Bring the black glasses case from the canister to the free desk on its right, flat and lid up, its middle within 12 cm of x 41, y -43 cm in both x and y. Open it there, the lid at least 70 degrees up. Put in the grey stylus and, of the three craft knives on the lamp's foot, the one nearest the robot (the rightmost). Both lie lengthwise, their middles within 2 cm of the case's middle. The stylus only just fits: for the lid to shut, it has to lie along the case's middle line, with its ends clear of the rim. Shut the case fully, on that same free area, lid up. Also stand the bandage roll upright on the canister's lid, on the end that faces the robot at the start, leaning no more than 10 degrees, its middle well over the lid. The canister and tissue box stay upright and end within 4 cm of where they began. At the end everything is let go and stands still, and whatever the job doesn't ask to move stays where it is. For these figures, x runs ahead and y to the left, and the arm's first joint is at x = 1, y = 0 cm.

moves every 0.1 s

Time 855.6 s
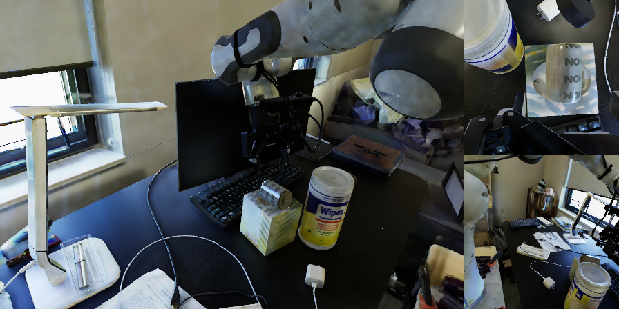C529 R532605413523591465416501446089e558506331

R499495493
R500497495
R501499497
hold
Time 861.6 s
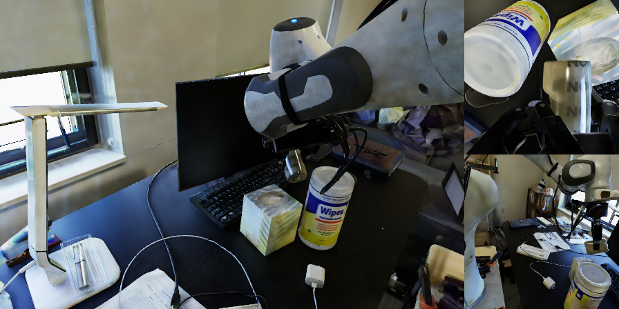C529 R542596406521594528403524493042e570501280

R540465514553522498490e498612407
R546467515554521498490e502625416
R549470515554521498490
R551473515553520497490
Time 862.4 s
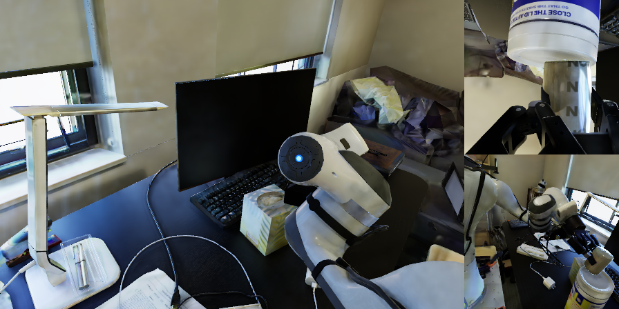C529 R569595410549542576414510550042e573556249

R513477507522504502490
R501477505515501502490e507513496
R496478503510499502490e505503497
R494480502507498502490
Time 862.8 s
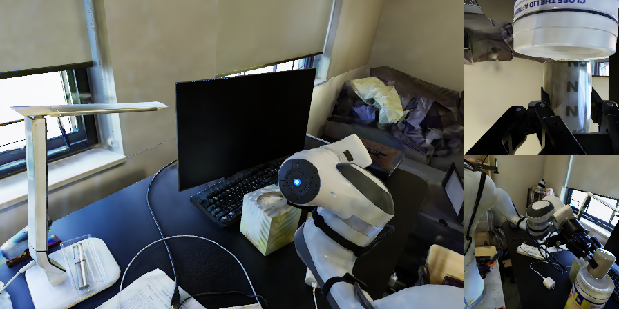C529 R573593412552532579416504554042e575562248

R494483501504498503490
R494484500504498503490
R494485500503498503490
R495486499503499502490
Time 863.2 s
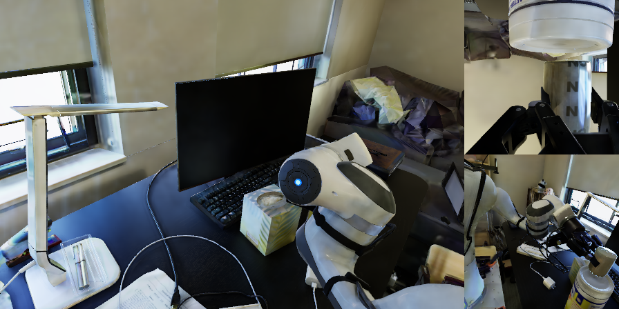C529 R572591412551531580415502553042e575562248

R496490499
R498494499
R499498500
hold
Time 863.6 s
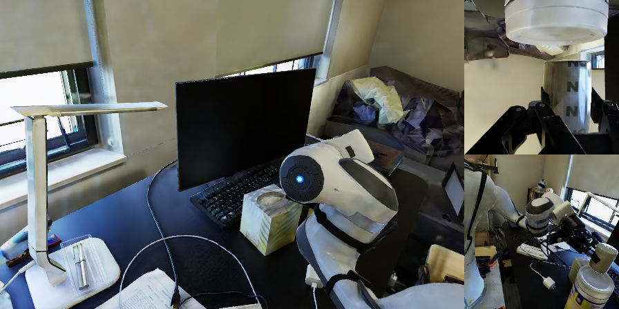C529 R571589412550530581415500553042e576561247

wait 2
R504504502
R508508503
R511512504e493485504
R513517505e490481506
R511520505
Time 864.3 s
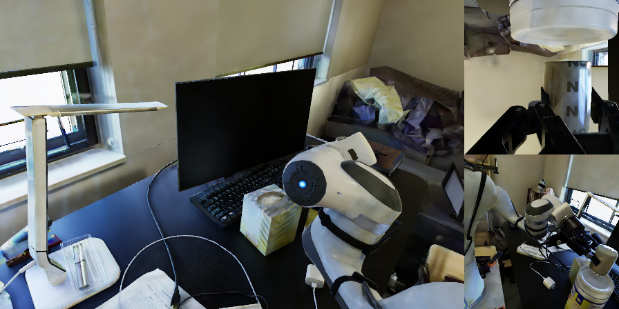C529 R574590412551528581415500553043e575560247

R509522504
R505520503
R503518503e490484507
R502514503e491486506
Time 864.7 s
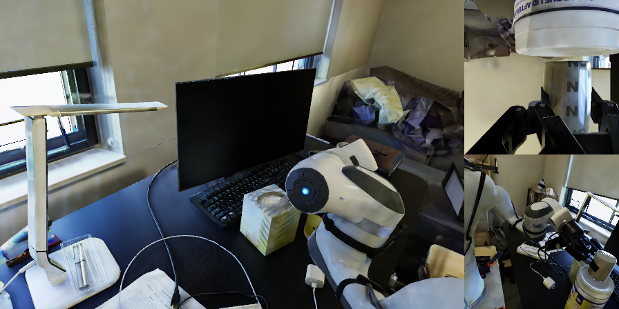C529 R575593413551529581415500553043e574558248

R502511503
R502510502
R502508502
R502507502498500501536
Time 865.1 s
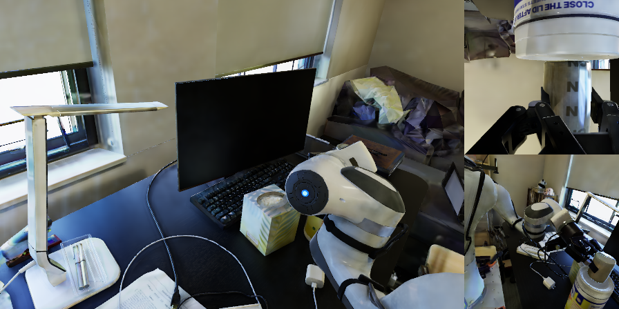C529 R575594413551529581415500553043e573556249

R502506503499499501536
R502506503499500501536
R502505502499500500528
R501504500499500500520
